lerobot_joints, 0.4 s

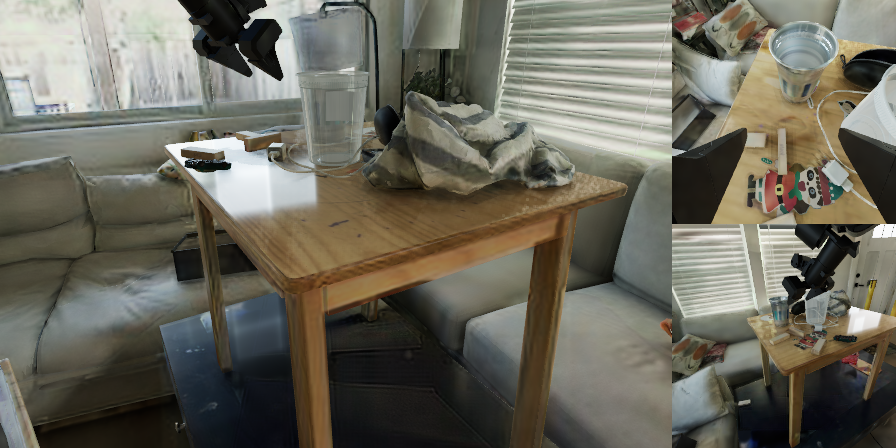R joints 27 128 114 -36 16 20, 543 224 135, 67 3 -74, 3 -100 -2, 86. Camera 108 -440 182, 62 68 -39, 74 -68 -1
{"j1.pos": 27.0, "j2.pos": 128.4, "j3.pos": 114.3, "j4.pos": -36.1, "j5.pos": 16.0, "j6.pos": 20.0, "grip.pos": 100}

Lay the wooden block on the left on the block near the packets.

{"j1.pos": 34.0, "j2.pos": 143.8, "j3.pos": 125.4, "j4.pos": -34.2, "j5.pos": 20.9, "j6.pos": 25.5, "grip.pos": 100}
